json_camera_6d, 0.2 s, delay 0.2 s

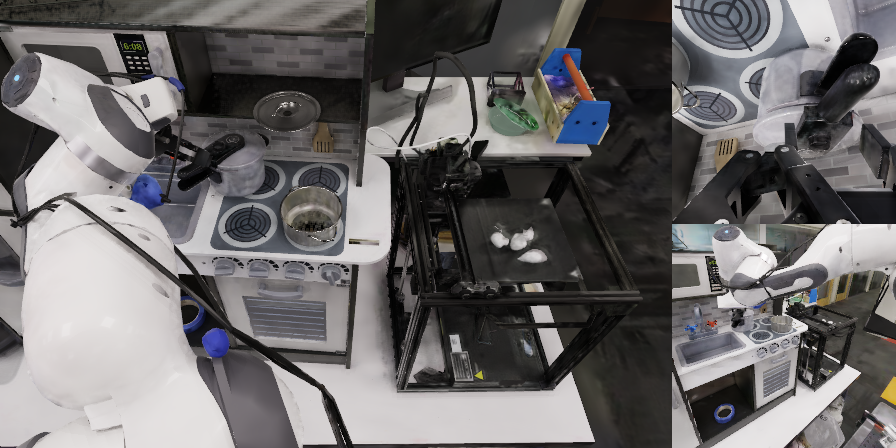R -260 -125 862, 28 12 95, -88 -37 31, 50. Camera 1249, 1 -64 -77
{"arm": {"position": [-0.260, -0.125, 0.862], "rotation": [-0.383, 0.924, 0.000, -0.879, -0.365, 0.306], "gripper": 0.050}}

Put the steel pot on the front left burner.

{"arm": {"position": [-0.198, -0.095, 0.852], "rotation": [-0.223, 0.964, -0.142, -0.966, -0.199, 0.162], "gripper": 0.050}}
